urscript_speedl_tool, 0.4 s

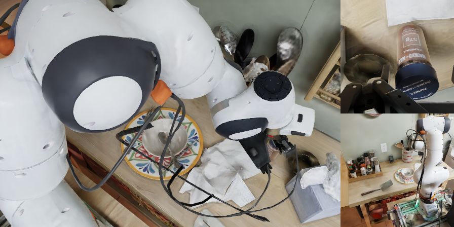R 315 727 408, 34 93 16, -42 -1 91, 76. Camera 821, 1 82 57, 100 -1 0

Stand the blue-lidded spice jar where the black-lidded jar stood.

speedl(in_tool([-0.002, 0.000, 0.003, 0.00, 0.00, 0.00]), a=5)
rq_move(35)
